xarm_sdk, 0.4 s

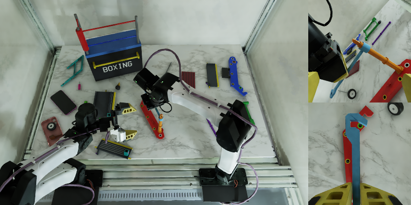R 284 -10 160, 33 12 -94, 40 -92 2, 7. L 183 66 187, 17 -97 -15, -61 1 -79, 92. Camera -170 -5 946, 50 -1 -87, -1 -100 1
right.set_servo_cartesian([284.3, -10.2, 160.4, 178.8, -20.5, 23.7])
right.set_gripper_position(64)
left.set_servo_cartesian([182.7, 66.0, 187.4, -100.7, -36.4, -163.4])
left.set_gripper_position(838)

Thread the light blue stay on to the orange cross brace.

right.set_servo_cartesian([285.6, -7.5, 128.6, 178.7, -20.2, 23.9])
right.set_gripper_position(0)
left.set_servo_cartesian([182.9, 66.0, 187.6, -100.6, -36.4, -163.5])
left.set_gripper_position(842)
